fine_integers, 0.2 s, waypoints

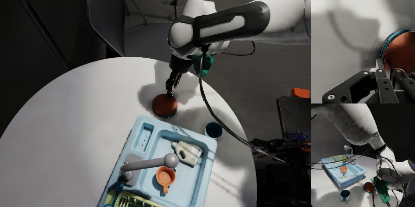R 632 -268 26, 18 44 -88, 35 81 47, 5. Camera 652 127 721, 4 -45 -89, -100 -10 0
63159,-26764,2573,5952,29031,7340,548

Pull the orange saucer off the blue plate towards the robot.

62999,-26793,5341,5891,28918,7281,0
